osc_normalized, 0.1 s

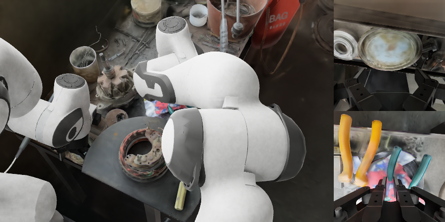R 536 67 71, 1 -7 -100, -100 -7 0, 11. L 216 247 25, -30 -1 -95, 14 -99 -3, 85. Camera -29 -182 1102, 43 22 -88, 45 -89 0

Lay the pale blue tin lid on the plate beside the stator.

[0.000, 0.000, 0.000, 0.000, 0.000, 0.000, 0.93, 0.003, 0.007, 0.011, 0.008, -0.013, -0.002, -1.00]
